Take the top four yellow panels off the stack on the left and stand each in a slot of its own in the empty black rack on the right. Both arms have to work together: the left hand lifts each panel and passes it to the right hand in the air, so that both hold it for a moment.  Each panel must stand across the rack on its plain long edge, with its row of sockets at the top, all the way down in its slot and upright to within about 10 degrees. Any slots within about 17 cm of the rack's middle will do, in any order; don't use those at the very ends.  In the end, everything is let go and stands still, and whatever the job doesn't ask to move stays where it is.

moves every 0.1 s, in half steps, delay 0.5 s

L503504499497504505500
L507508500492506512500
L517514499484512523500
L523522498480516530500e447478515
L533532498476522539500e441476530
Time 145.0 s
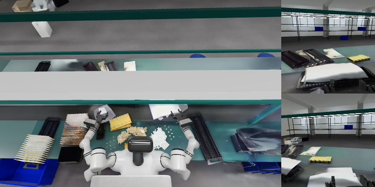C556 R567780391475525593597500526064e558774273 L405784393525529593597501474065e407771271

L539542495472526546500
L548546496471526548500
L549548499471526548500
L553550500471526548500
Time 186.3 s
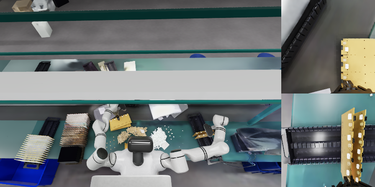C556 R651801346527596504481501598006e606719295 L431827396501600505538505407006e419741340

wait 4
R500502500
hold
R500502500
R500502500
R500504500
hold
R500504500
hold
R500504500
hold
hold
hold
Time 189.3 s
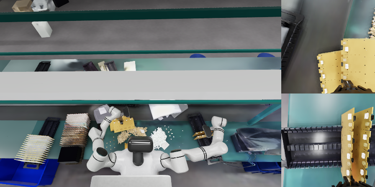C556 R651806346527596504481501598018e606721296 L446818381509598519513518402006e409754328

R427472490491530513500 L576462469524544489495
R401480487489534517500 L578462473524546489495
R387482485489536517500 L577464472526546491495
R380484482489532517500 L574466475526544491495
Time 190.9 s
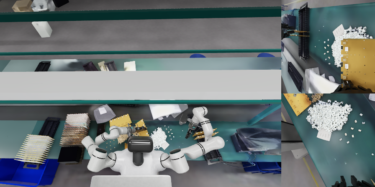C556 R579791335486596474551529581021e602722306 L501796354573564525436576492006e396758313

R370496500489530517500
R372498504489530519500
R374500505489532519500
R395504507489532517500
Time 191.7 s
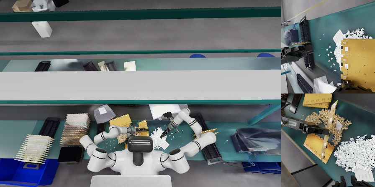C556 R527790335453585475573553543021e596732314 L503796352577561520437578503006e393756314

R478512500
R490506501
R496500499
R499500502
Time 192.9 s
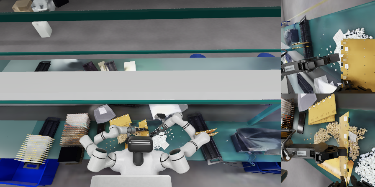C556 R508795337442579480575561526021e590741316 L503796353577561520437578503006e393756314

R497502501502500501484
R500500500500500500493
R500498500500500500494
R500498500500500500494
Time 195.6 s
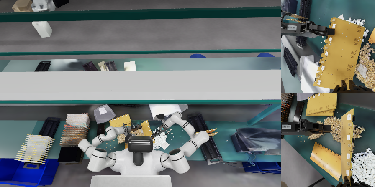C556 R518798335452584475571553546006e592738316 L485799362560571538441571461013e393759308

R627494486510472485494 L420532548478450507500
R629494487511474483494 L421530546478450507500
R629494487511474483494 L425528544479452506500
R629494487510472485494 L426526542479450506500
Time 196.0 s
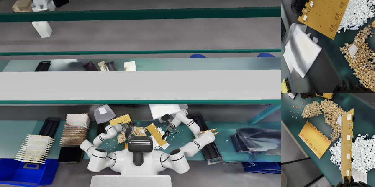C556 R542797333469591473561541568006e597730313 L469807373540580545458560431013e396761309

R629494490508474484494 L431524538478450507500
R628494492508474484494 L436522534478450507500
R629496495510474485494 L451514527481454507500
R628496496510474485494 L464510522484462506500
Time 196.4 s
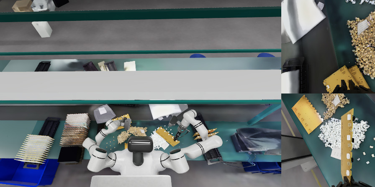C556 R567795331484596476546529584006e603722304 L451814383519589542486545412013e401760315

R628498499511474483494 L477506516486472503500
R624498501511472483494 L484504513489478502500
R625500504511472483494 L492502509493484503500
R623500507511470483494 L496500507496490502500
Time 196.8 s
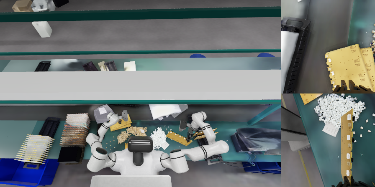C556 R592795330497598481528519594006e606716295 L436819389501595531519531407013e406757323

R620504511513468484494
R618506514513468484494e500514471
R607508516509478487494e499522494
R592514518506488492494
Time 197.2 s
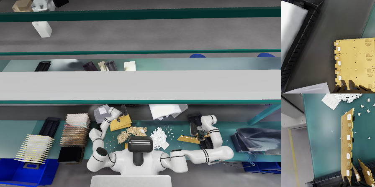C556 R617795331511599491506509599007e608713287 L432821392493597523535524409013e411754329

R568514521502494497494
R550516519
R527514513
R513512509
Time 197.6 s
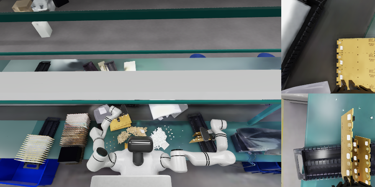C556 R641795334522598503483501599007e608714283 L431821392493597522536523410013e412753330

R506506502
hold
hold
hold
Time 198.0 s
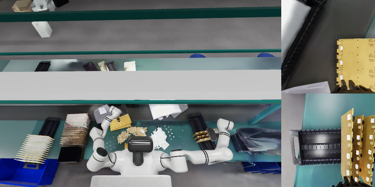C556 R652798338523597505481500598007e608717288 L432821392493597522536523410013e412753330

R501504498 L498510506493500493500
R500508500 L498518511486502488500
R498510499 L497518519483500486500
R500508500 L500520522481500485500
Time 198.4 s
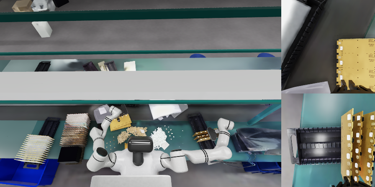C556 R652799338523597505481500598007e607718289 L432821392493597522536523410013e412752331

R501504498 L499514519488500489500
R501502498 L502508516496500495500
L502506511
L500506507
L502504504
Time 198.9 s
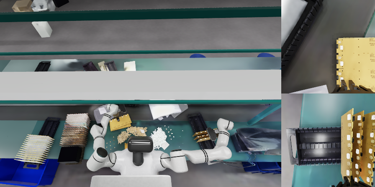C556 R652801338523597505481500598007e607718289 L431827394502600508537506407013e415747336

hold
hold
hold
L499500502
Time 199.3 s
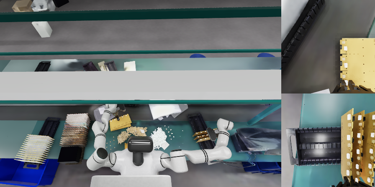C556 R652801338523597504481500598007e607719289 L431828396504600506537504407013e418742339

R500502500
L497500501500500500487
R500502500 L497500501499500502487
R500502500 L498500499499500502494
R500504500 L498500499500500500495
R500504500 L498500499500500500495
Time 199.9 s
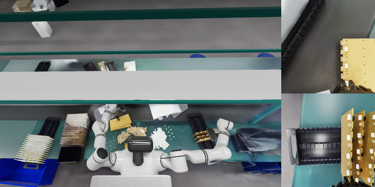C556 R653801338523597504481500598007e607719289 L431828396504600506537504407013e418742339

L497502498
R500504500
hold
hold
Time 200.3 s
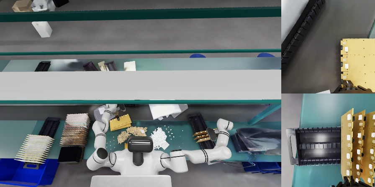C556 R652801338523597504481500598007e607719289 L431828396504600506537504407006e419742340

hold
hold
hold
R500508500 L500492500
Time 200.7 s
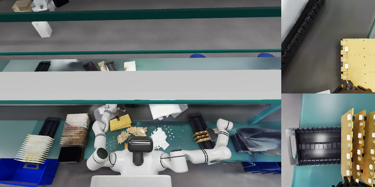C556 R652802338523597504481500598007e607719289 L431829396504600506537504407006e418742340

R500516500 L500484500
R498520499 L507480493506508499495
R500518500 L514478486509516497495
R500514500 L521482468513526494495
R499510502 L530480462519534493495
R499504502500500500516 L543476450520540492495
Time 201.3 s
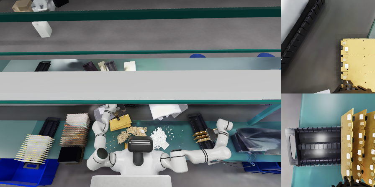C556 R653803338523597504481500598007e607720289 L431827396504600506537504407006e417743338

R500502500500500500516 L552472443520542492495
R498490499500500500513 L561468442523542491495
R498478499 L565466442523542491495
R491462499499504502500 L569466443521542490495
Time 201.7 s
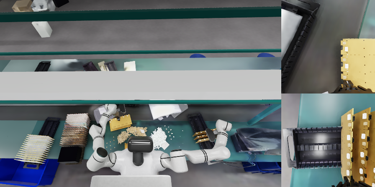C556 R653806338523597504481500598007e607722290 L436821392509598516519514403006e410750331

R482452498498508503500 L572466447521542490495
R451462498494520508500 L577464450523542491495
R426474496489530512500 L580464452523542491495
R398482497487534516500 L582466454524542489495
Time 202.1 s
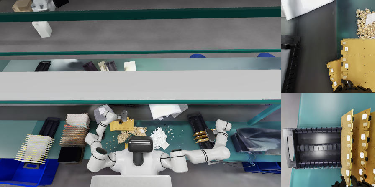C556 R652805338523597504480500598021e607721290 L448814382522593528489531406006e403758320

R387482497487536516500 L582468456524542489495
R379488494487532516500 L581470458522542488495
R375490493487530516500 L582472461522542488495
R370490493487528516500 L580476462524544489495
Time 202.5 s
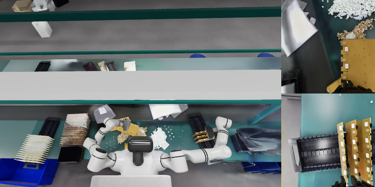C556 R643798337518598496496505600021e607717292 L463806372537587534463547420006e400762313

R370490493490528515500 L581478465524544489495
R371492495490528515500 L574480468524544489495
R372492494490526515500 L569484469525546488495
R368492496490526515500 L553490475521540490495
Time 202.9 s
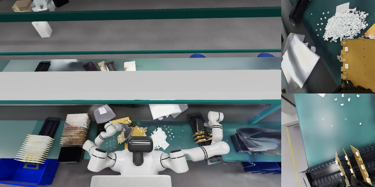C556 R619795336505599484523514596021e606718297 L480800363553578534445562445006e400763309

R369492494490526515500 L539494481517532492495
R369492499490526515500e489506527 L531494487514526493495
R370492497490526515500e488502528 L526494491509520494495
R372490501490526515500 L517496492505512496495
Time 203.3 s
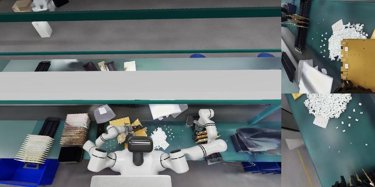C556 R593793335491597477542524587021e604721302 L495796356569567527436574480006e399764308

R370490500490526515500 L514496493505508496495
R369492501490528515500 L508498496
R369494501489530517500 L504498498
R372498504488532518500 L504498498
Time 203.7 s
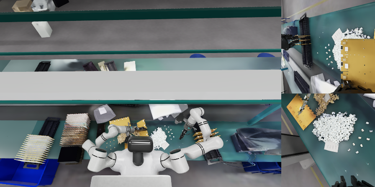C556 R566792334477594474558535573021e601725307 L501796354576562519437578500006e398763308

R374498505488534518500 L504498498
R392502503489530517500
R411504503490526515500
R433510503492522509500
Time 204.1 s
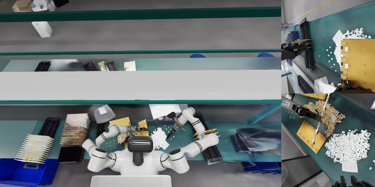C556 R540790335462589474570546555021e598730312 L503796353578560518438578504006e398762309

R447512500494516508500
R466512501497508505500
R478512500
R490506501
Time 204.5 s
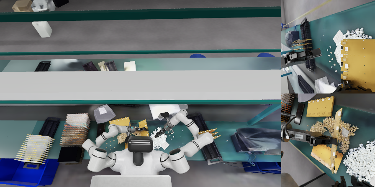C556 R518791336446581478574558533021e593737315 L503796353578560518438579504006e398762309

R496502499
hold
hold
R493510500
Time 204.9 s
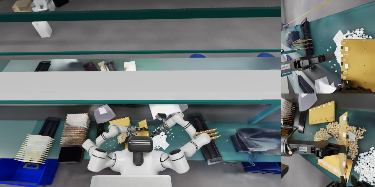C556 R510793337442579480574561526021e591741315 L503796353578560518438579504006e398762309

R484520502500502500500
R479524503
R480524501
R484518502500500500493
R488512499500500500493
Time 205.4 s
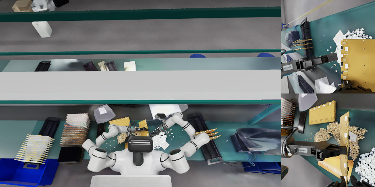C556 R509794337442579480574561526021e590742315 L503796353578560518438579504006e398762309

R493504500500500500481
R498500499500500500484
R500500500500500500493
R500500500502500501494
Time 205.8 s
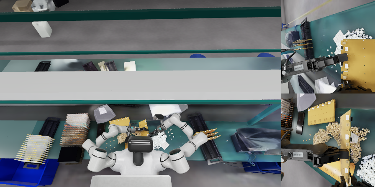C556 R505799337442579480575561525019e588744316 L503796353578560518438579504006e398762309

R500500500502500501494
R500500500500500500494
hold
hold
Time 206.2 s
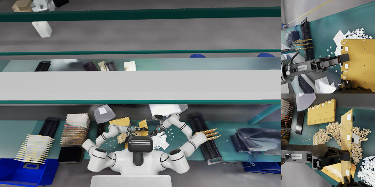C556 R505799337442579480575561526006e587745316 L503796353578560518438579504006e398762309

hold
hold
L500500500500500500514
L500500500500500500507
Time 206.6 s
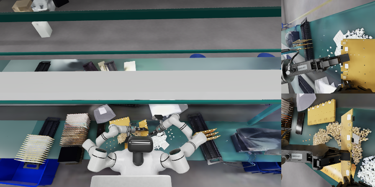C556 R505799337442579480575561526006e588745316 L503796353578560518438579504006e398762309

L500500500500500500505
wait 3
L488494499
L478486497
R514498497501496498494 L454480493
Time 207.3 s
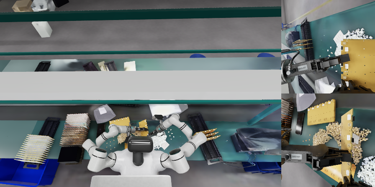C556 R505799337442579480575561526006e588745316 L503796353578560518438579504013e397762309

R528498497502492497494 L439474490
R554496495507482493494 L430478494499500504540
R569496491509474489494 L427480494499500504540
R590494483511468483494 L437488497499500502540
R605492479514462483494 L450494495499498502521
R615490479514464483494 L465498498499498502509
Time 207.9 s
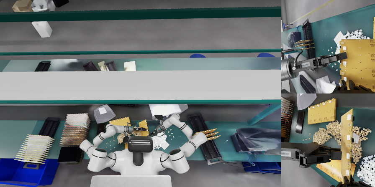C556 R507799337443580479574560529006e589743316 L496790351579559518439579504013e392759307

R621492477511468483494 L477500499
R624492477511468483494 L487502498
R625492475510470485494 L494502498
R625492478510470485494
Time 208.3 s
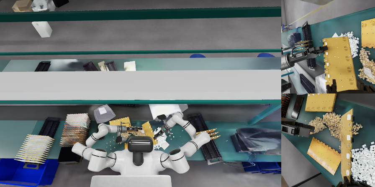C556 R524798333457586474569550552006e593737314 L485787351578560518439579504062e385754302

R627494479511472483494
R629494480511472483494
R630494479508474484494
R629494483510474485494
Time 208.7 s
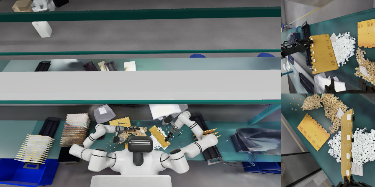C556 R548796328472592473558538572007e600729308 L482786350578560518438579504063e383753300

R630494486510474485494
R630496489510474485494
R628496492511474483494
R627498494511474483494
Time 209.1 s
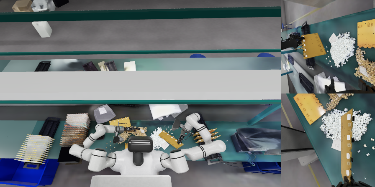C556 R573795325487596476542527587007e605722297 L482786350578560518438579504063e382753300

R628498496510472485494
R627500501511470483494
R624502506511470483494
R620504511511468483494
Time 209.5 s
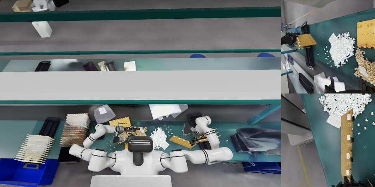C556 R599794323500599483523516596007e608716286 L482786350578560518438578504063e382753300

R620504515514468483494
R608510519511478488494
R596514518506488492494
R569514522503494495494
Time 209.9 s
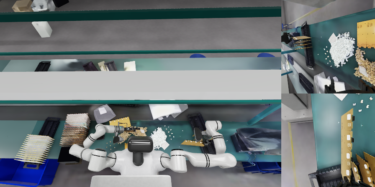C556 R624795324513599493500507600006e608713278 L482786350578560518438578504063e382753300

R552514520
R529512514
R512510511
R505506503
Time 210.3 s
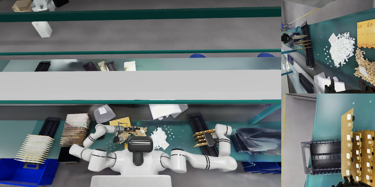C556 R647796328522597504481501598006e608714276 L482786350578560518438578504063e382753300

R503502499
hold
hold
R501504498
